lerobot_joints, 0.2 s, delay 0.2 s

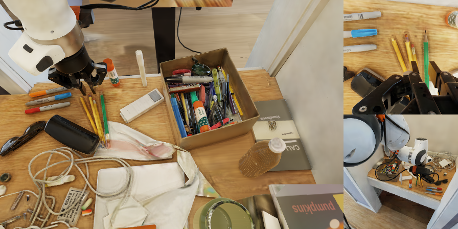R joints -26 34 11 -107 -15 139 -15, 613 -182 80, -2 -4 -100, -18 98 -4, 22. Camera 928 43 553, -45 0 -89, -1 100 0
{"j1.pos": -26.2, "j2.pos": 34.0, "j3.pos": 10.7, "j4.pos": -106.6, "j5.pos": -14.7, "j6.pos": 139.5, "j7.pos": -15.5, "grip.pos": 25}

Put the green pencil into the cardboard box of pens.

{"j1.pos": -27.7, "j2.pos": 32.2, "j3.pos": 13.0, "j4.pos": -108.1, "j5.pos": -13.6, "j6.pos": 136.7, "j7.pos": -21.2, "grip.pos": 25}
